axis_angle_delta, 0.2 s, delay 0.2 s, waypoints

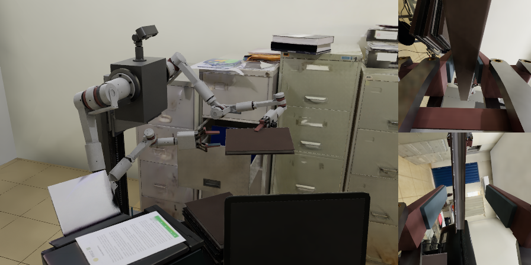R 431 -65 385, 96 28 9, -5 -14 99, 56. L 593 54 395, -23 -96 -15, -3 -15 99, 23. Camera 902 -1615 1007, -32 88 -34, 94 34 0

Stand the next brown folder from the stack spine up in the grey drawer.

right rotation: 0.45 0.04 -0.89 0.4
left position: 0.0 0.4 0.6; rotation: -0.75 -0.66 0.07 0.9; gripper: 0.0
